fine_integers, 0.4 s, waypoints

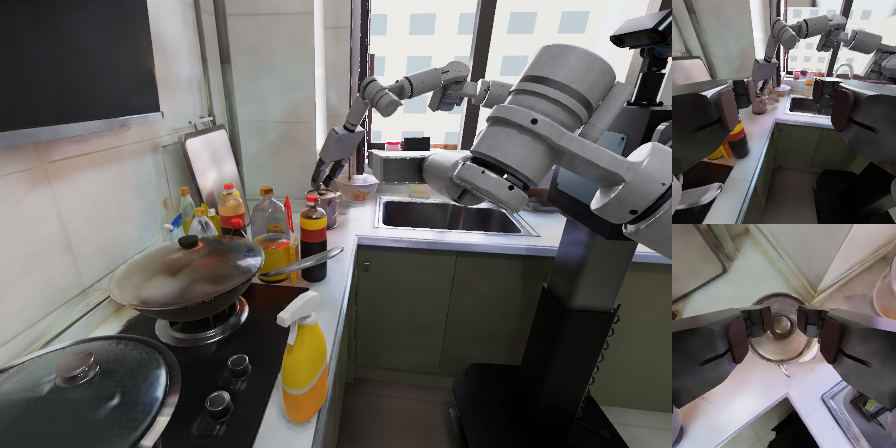R 810 -435 383, 41 -34 -85, -64 -77 0, 50. L 559 135 620, 9 -99 -14, -100 -9 -1, 101. Camera 636 881 767, 8 -92 -38, -100 -9 0
81005,-43452,38330,26830,-9695,7726,4996,55881,13543,62016,13794,-12639,12093,10052

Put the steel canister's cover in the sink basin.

81374,-43535,38021,26825,-9827,7528,4907,55679,13247,61382,13750,-12633,12137,10142
